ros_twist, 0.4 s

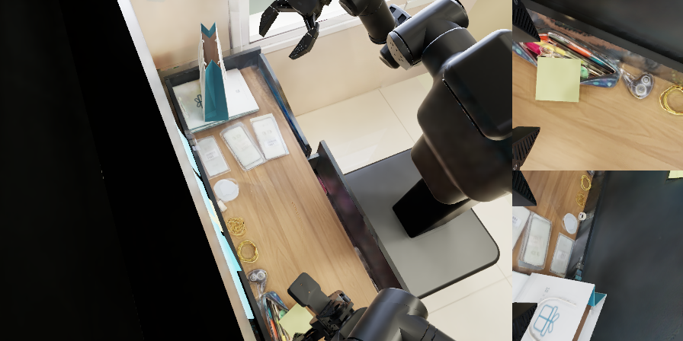R 265 -453 274, 75 31 -58, 38 -93 -1, 108. L 427 200 109, 14 -7 -99, -91 -40 -10, 98. Camera 564 187 1027, -16 -39 -91, -93 37 0

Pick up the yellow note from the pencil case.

right_twist: {linear: {x: 0.000, y: 0.000, z: 0.000}, angular: {x: 0.00, y: 0.00, z: 0.00}}
right_gripper: {position: 0.108}
left_twist: {linear: {x: 0.027, y: -0.013, z: -0.092}, angular: {x: 0.17, y: 0.08, z: -0.07}}
left_gripper: {position: 0.098}
